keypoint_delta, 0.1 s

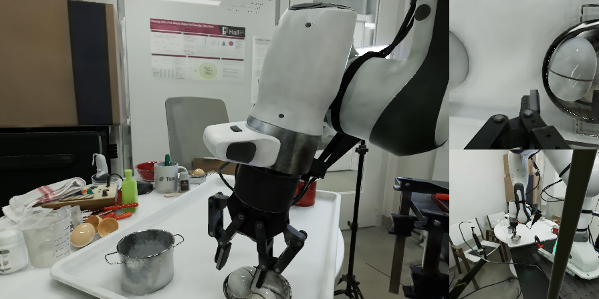R 20 231 338, -23 97 11, 85 26 -45, 50. Camera 309, 0 17 99, 100 0 0

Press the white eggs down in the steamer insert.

R506488506499500500509500498
